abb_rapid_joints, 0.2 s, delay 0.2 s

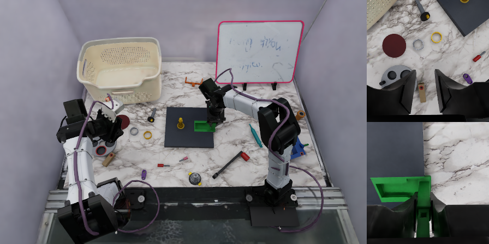R joints 34 115 83 -46 9 33, 332 -97 40, 24 -2 -97, -3 -100 1, 18. L joints 18 56 50 -52 40 46, 235 297 175, 58 -46 -67, -62 -79 1, 35. Camera -168 55 940, 49 -1 -87, -1 -100 1
T_ROB_R: MoveAbsJ [33.5,114.8,82.7,-45.8,9.0,33.3], vmax, fine, tool0;
T_ROB_R: g_MoveTo 18.0;
T_ROB_L: MoveAbsJ [17.9,56.3,50.0,-52.2,39.6,45.6], vmax, fine, tool0;
T_ROB_L: g_MoveTo 35.3;

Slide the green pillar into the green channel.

T_ROB_R: MoveAbsJ [34.5,115.8,83.8,-46.1,9.3,34.3], vmax, fine, tool0;
T_ROB_R: g_MoveTo 0.0;
T_ROB_L: g_MoveTo 35.0;
